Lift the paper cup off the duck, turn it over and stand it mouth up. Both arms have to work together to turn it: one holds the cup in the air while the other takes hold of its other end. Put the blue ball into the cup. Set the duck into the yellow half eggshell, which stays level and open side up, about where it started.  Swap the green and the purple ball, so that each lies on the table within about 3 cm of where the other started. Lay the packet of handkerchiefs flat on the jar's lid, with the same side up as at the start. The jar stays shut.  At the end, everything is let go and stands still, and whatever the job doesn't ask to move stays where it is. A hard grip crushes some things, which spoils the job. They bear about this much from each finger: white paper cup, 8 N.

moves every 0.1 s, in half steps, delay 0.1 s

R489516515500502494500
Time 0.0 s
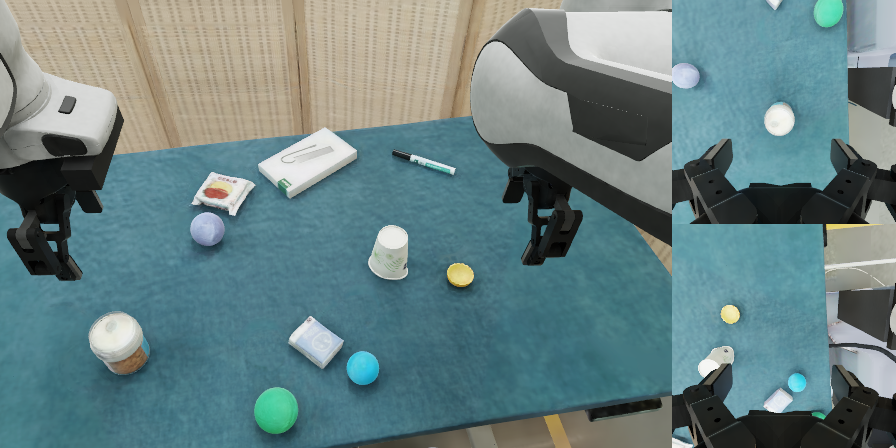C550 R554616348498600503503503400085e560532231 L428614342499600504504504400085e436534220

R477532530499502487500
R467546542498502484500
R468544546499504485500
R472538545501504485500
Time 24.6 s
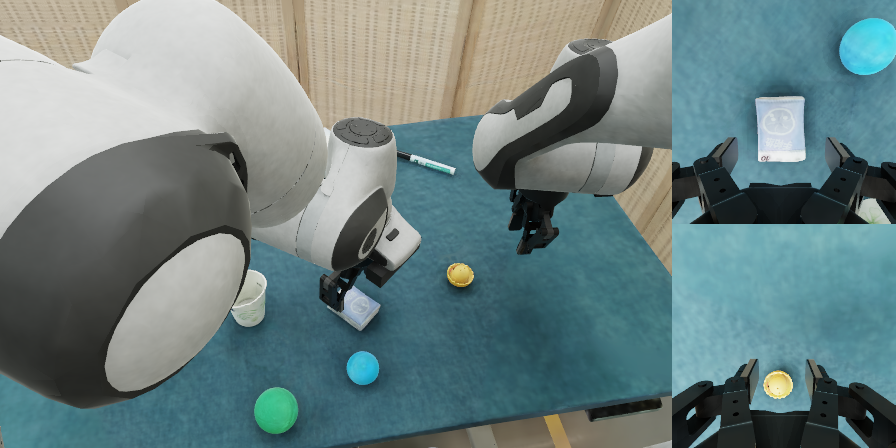C550 R575662383500600501506501400042e563529290 L507679369499600500435499424076e465539292

R512490498 L505512502
R510490498 L507510506
R504496499 L501504504
hold
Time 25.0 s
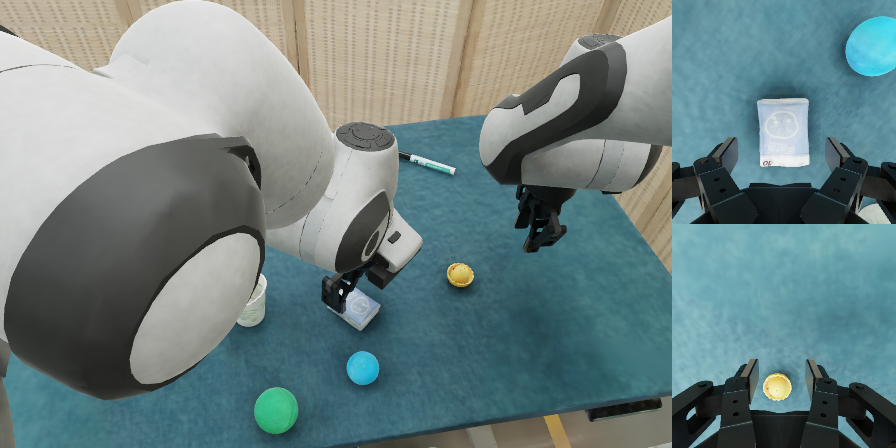C550 R577660383500600501506501400042e563529289 L507681369499600499435499424076e466541293

hold
hold
hold
L497514499
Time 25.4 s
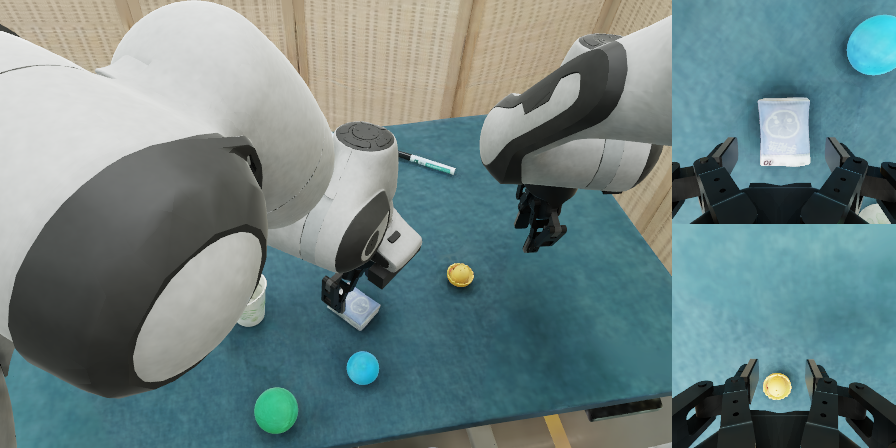C550 R576660383500600501506501400042e563529289 L507681369499600499435499424076e466541294

L497532497
L497544497
L500542500
L503528501
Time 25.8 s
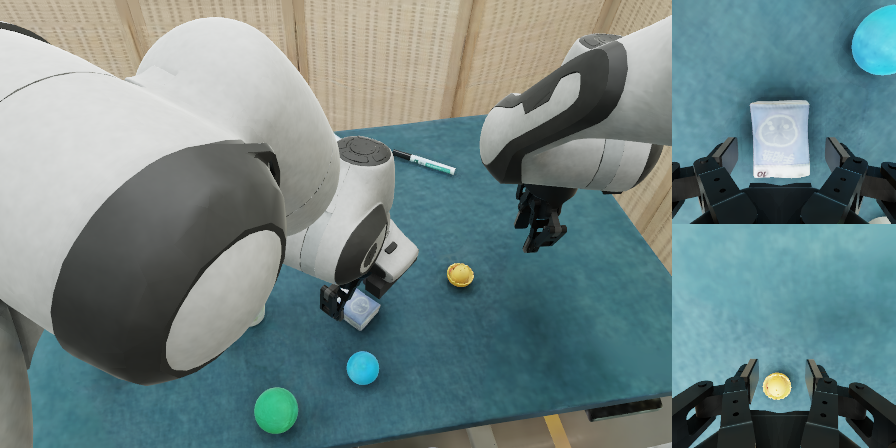C550 R576660383500600501506501400042e563529289 L507687369499600499435499424076e468543296

L501524502
L501516502502498499460
L501508502502498499460
L501500502500500500460
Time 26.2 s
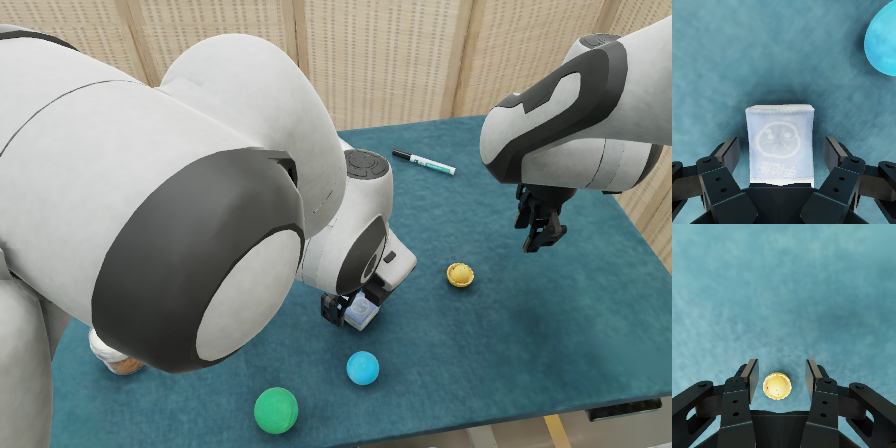C550 R576660383500600501506501400042e563529289 L507692369500600500435500424064e470546298

L499500498500500500460
L499498498500500500460
L500500500500500500460
L500476500500500500460
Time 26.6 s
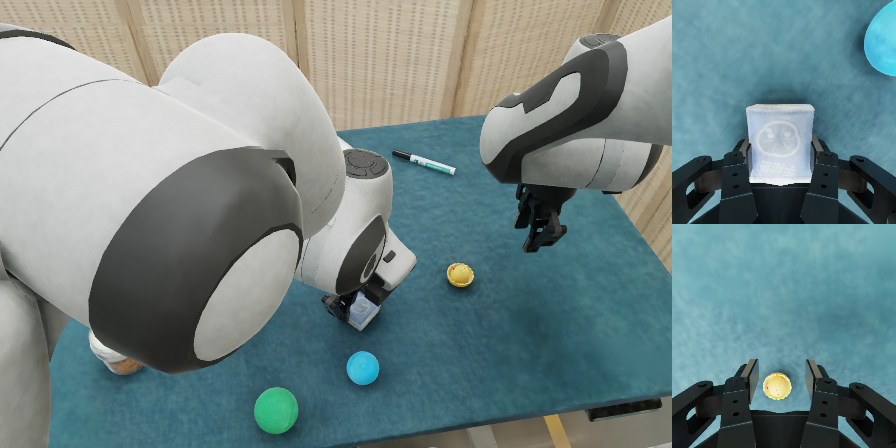C550 R576660383499600501506501400042e563529289 L507691369500600500435500424044e469545297

L498450501500500500460
L485428495500500500460
L473428491
L459442488
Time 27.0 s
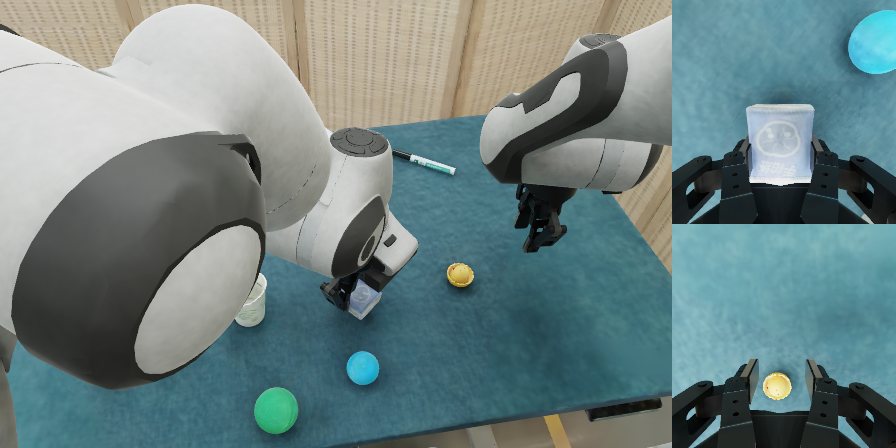C550 R576660383499600501506501400042e563529289 L505679369500600500435500424044e463539292

L455448487
L447452484
L442456483
R481504488500500500524 L438464483
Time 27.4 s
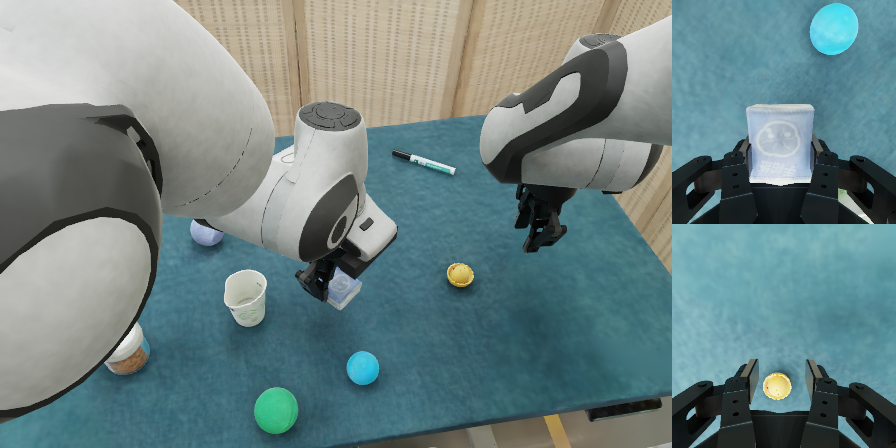C550 R576660383499600501506501400042e562528288 L495670366500600500436500424044e454533285

R460508474501500502524 L436468484
R443508462502500499522 L435472482
R444506459502500499514 L433474481
R446506460502500499505 L433478481
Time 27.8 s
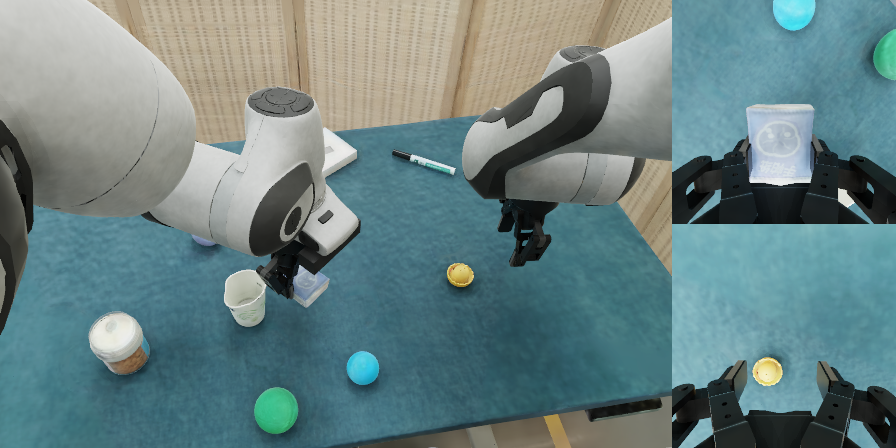C550 R568662378499600501506501400064e561528286 L484665364500600500436500424044e446529279

R447508462 L433480481
R445506461 L433484481
R444504459 L433484481
R445504461 L431486481
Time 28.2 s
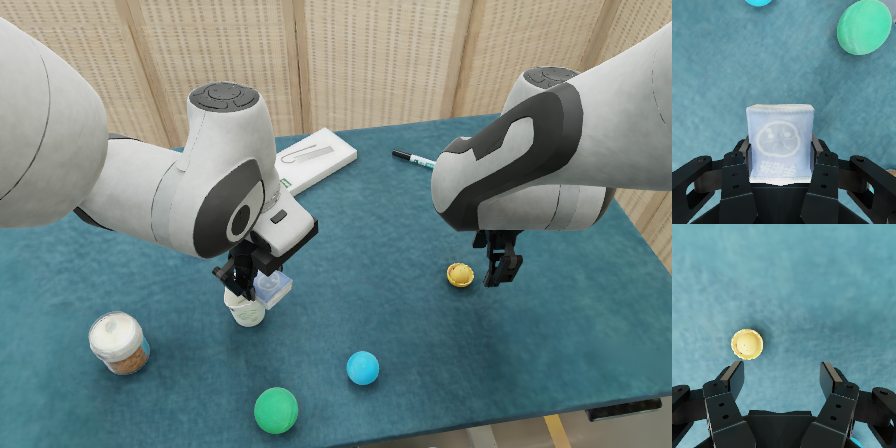C550 R557663370499600501507501400066e557526280 L470661360500600500436500424044e438526273

R447506462 L431488481
R445506461 L431492481
R445504461 L431494481
R445504461 L431494481
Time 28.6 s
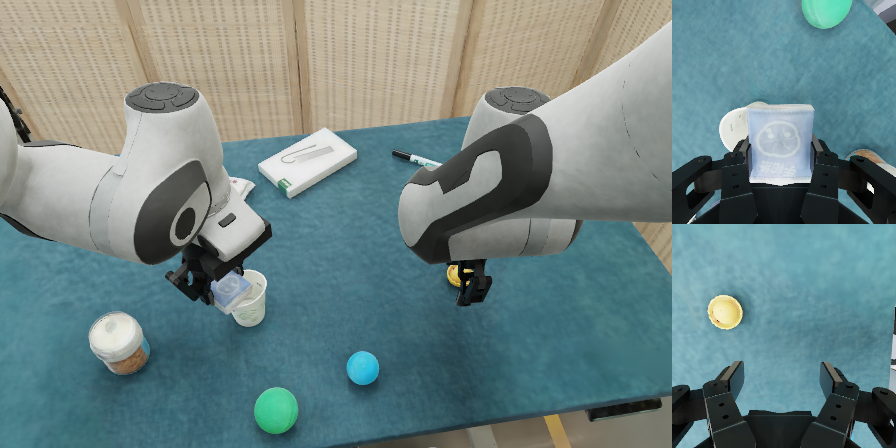C550 R545664362499600501507501400066e555526275 L456659357500600500436500424044e431525266

R445506463 L433494481
R445508463 L432498479
R445508461 L432500479
R446508460 L431502481
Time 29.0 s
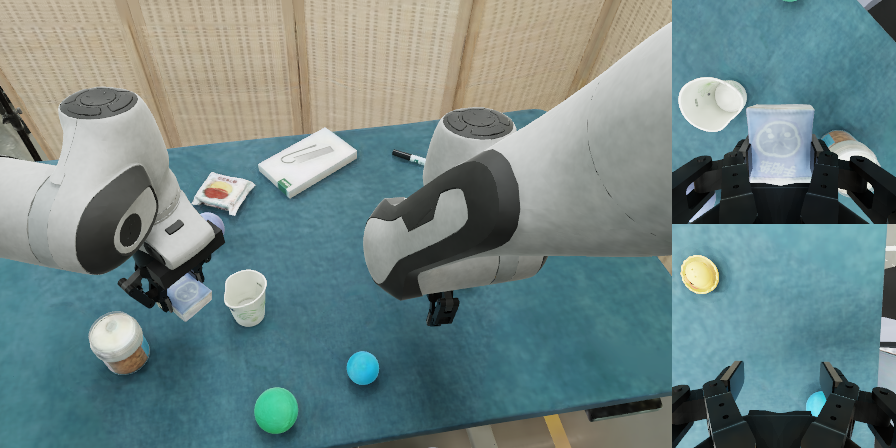C550 R532666353499600501507501400066e552525271 L440659353500600500436500424044e425525260

R447508462 L433502482
R450510465 L438506483
R453510466 L440508482
R458512469 L445510485
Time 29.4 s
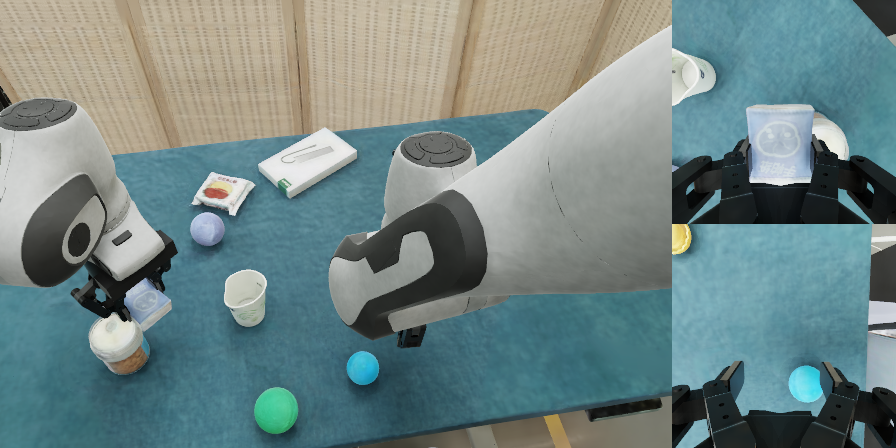C550 R523668347499600501507501400066e550525268 L428659350500600500436500424044e422526257

R462512474 L450512487
R466514477 L461516487
R471514481 L467518491
R482510487 L479514495
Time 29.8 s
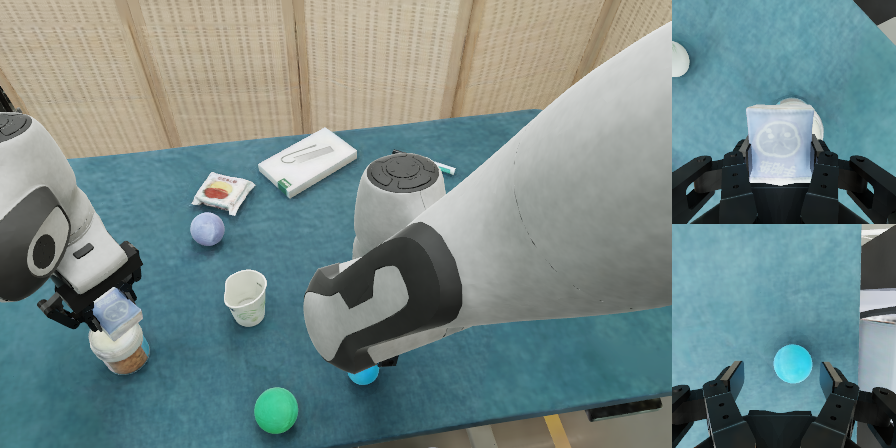C550 R514671341499600501506501400066e549526269 L418662347500600500436500424044e421526256

R488510492 L489516498
R488512492 L493518498
R486514490 L492522497
R491510493 L497514499
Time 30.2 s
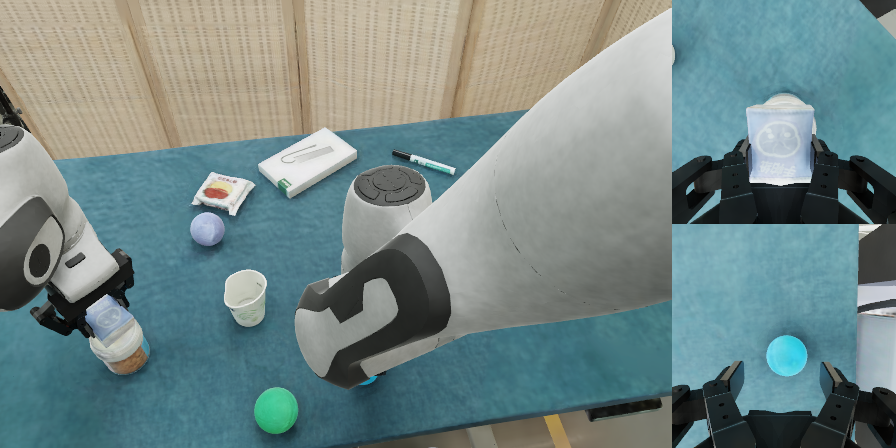C550 R512672339499600501506501400066e548526271 L415665347500600500435500424044e422526259

R497508497 L502510499
R499510496 L502512499
R497514497 L500518500
R497514497 L500518500
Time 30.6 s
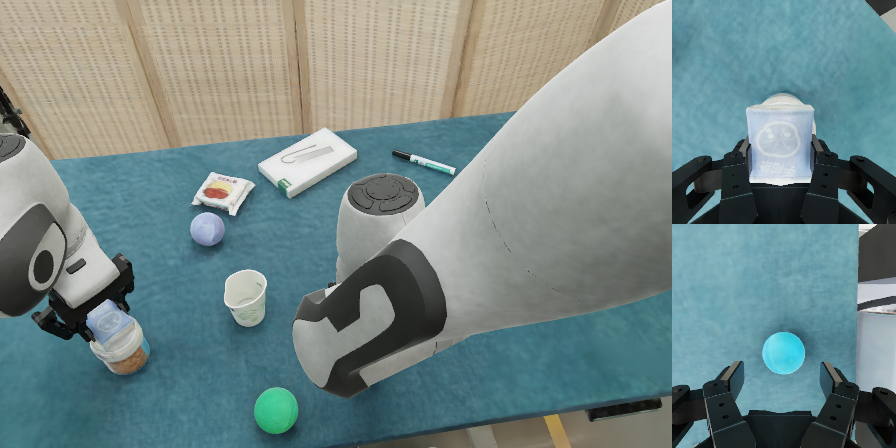C550 R511674339499600501506501400066e548526273 L415668347500600500435500424044e423526261

R497508499 L503510501
hold
hold
hold
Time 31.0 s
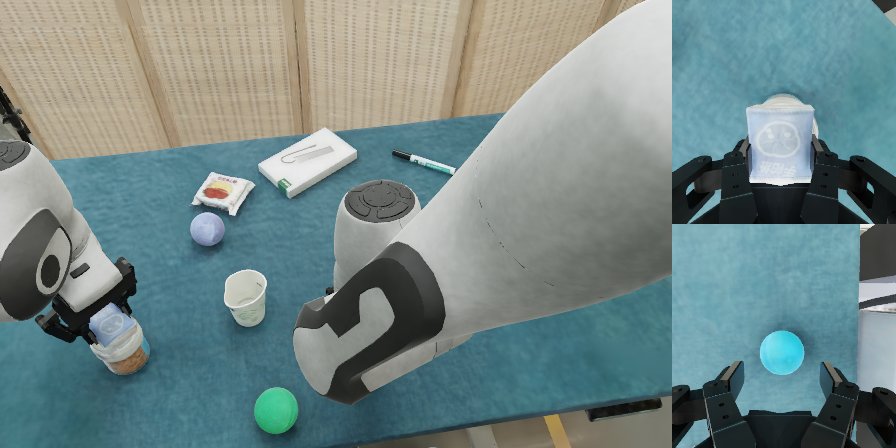C550 R510676338499600501506501400066e547526275 L415669347500600500435500424044e423526264

hold
R505512502 L500500500500500500527
R507524502 L500500500500500500527
R504532500 L500500500500500500527
R501530502 L500498500500500500521
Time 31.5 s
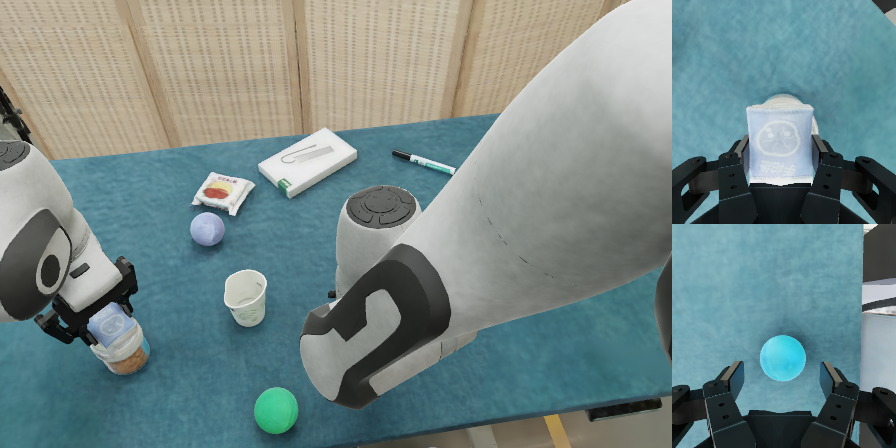C550 R511679338499600502506502400066e547527278 L415669347500600500435500424054e423526263

R499522503 L500468500500500500512
R499520503 L499440498
R499514503 L497448497
R501506502498500501460 L496452495
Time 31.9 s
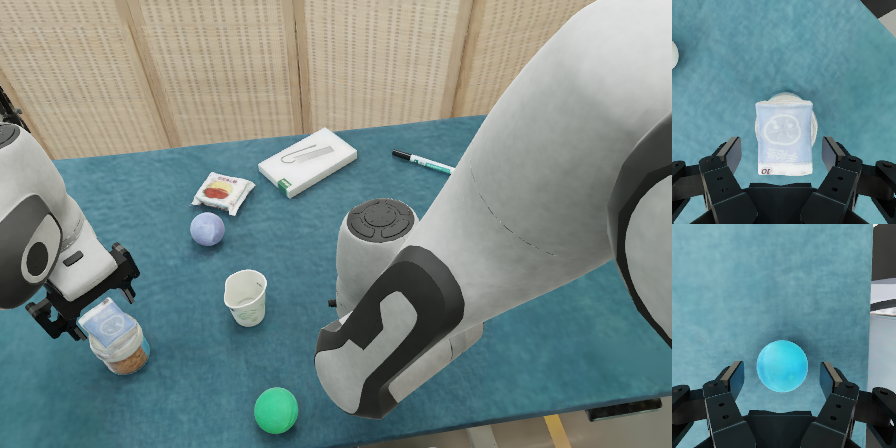C550 R511683338499600502506502400066e548528285 L416662347501600501435501424070e421526256

R501498502498500501460 L499452498497500503500
R500498500500500500460 L500456500
R499500498500500500460 L495480498
R499500498500500500460 L496510495
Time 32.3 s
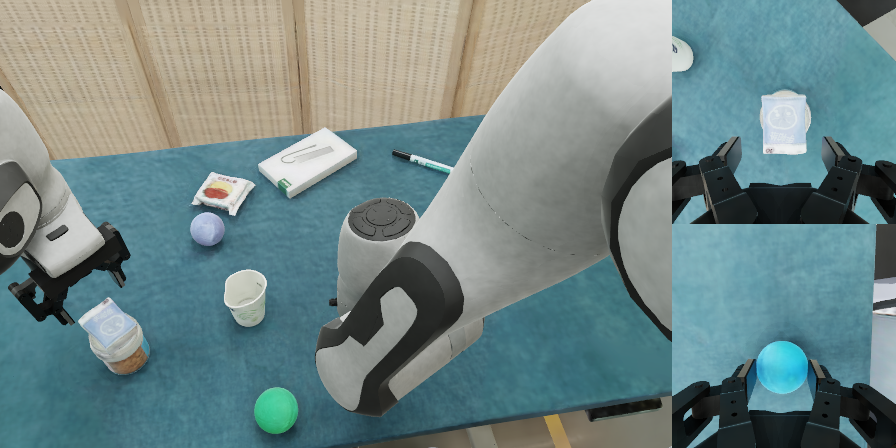C550 R511683339499600501506501400041e548529286 L416653347500600500435500424070e419527247

R499500498500500500463 L500508500
R496476501500500500463
R493454503500500500463
R477440513
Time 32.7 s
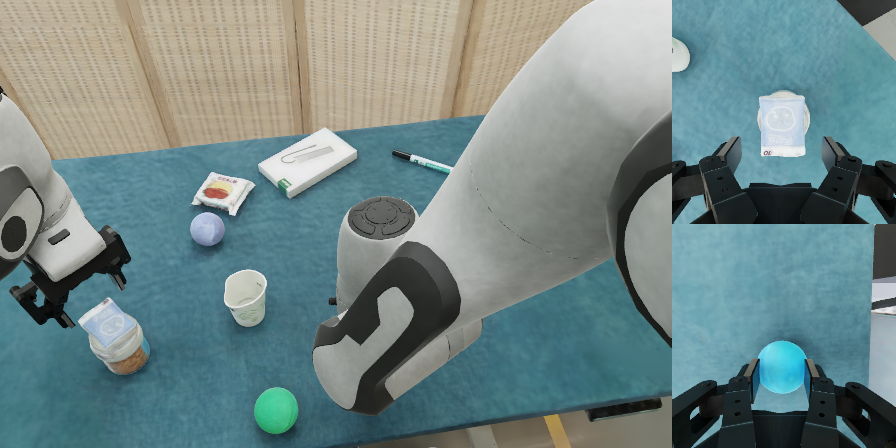C550 R511681339499600501506501400037e548528284 L416654347500600500435500424070e419527248

R464446518
R454460526
R455464528
R451466529
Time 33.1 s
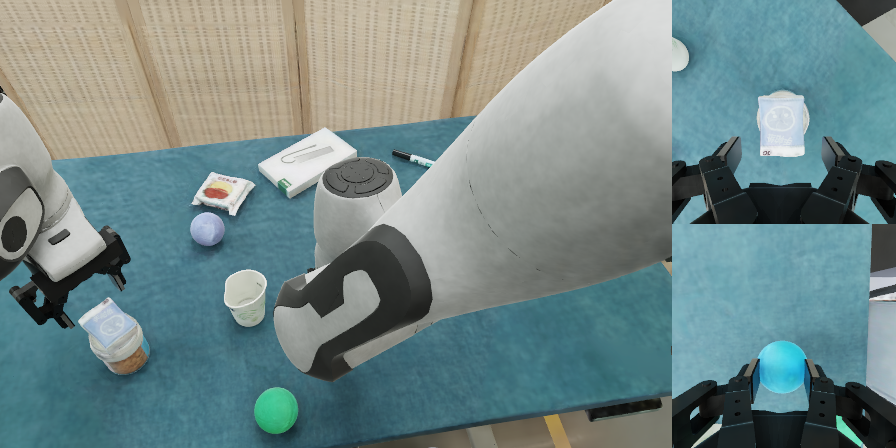C550 R502670344498600502506502400037e547526275 L415654347499600499435499424070e419527248

R449468528
R448472532
R448474532
R448476532
